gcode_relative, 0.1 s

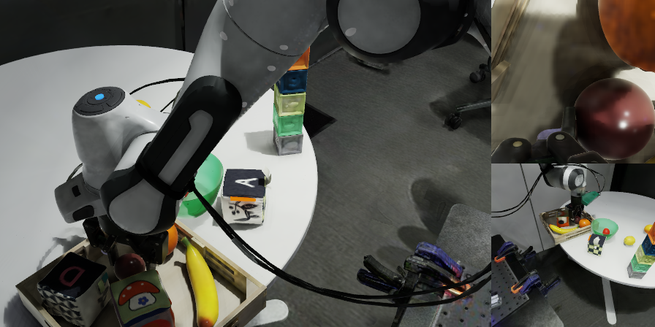R 632 105 41, 0 0 -100, -98 -22 0, 66. Camera 149 545 830, 38 -64 -66, -86 -51 0

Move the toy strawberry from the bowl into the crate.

G91 G1 X0.4 Y-3.4 Z8.5 A0.2 B-0.4 C-1.8 S66.7
